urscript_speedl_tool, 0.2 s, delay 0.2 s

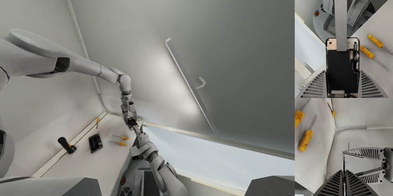R -94 500 419, -51 10 86, -6 -99 8, 5. L -130 495 476, 5 99 -9, -86 0 -50, 70. Base. Camera 597, 0 51 86, 100 0 0

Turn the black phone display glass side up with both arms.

speedl(in_tool([0.001, 0.002, 0.001, 0.00, 0.00, 0.00]), a=5) # right
rq_move(255) # right
speedl(in_tool([-0.001, 0.000, -0.002, 0.00, 0.00, 0.00]), a=5) # left
rq_move(111) # left
set_base([0.000, 0.000, 0.00])
